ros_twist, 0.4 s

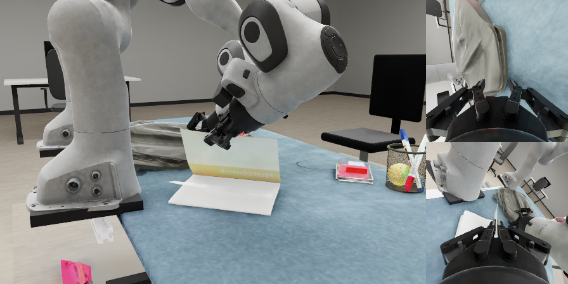R 216 -315 130, -27 80 -54, 58 58 57, 4. L 250 -100 46, -37 63 -68, 33 -59 -73, 60. Camera -79 -1042 298, 37 90 -22, 93 -38 0

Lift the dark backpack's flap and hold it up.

right_twist: {linear: {x: 0.000, y: 0.000, z: 0.000}, angular: {x: 0.00, y: 0.00, z: 0.00}}
right_gripper: {position: 0.000}
left_twist: {linear: {x: -0.014, y: 0.022, z: 0.004}, angular: {x: 0.00, y: 0.00, z: 0.00}}
left_gripper: {position: 0.060}
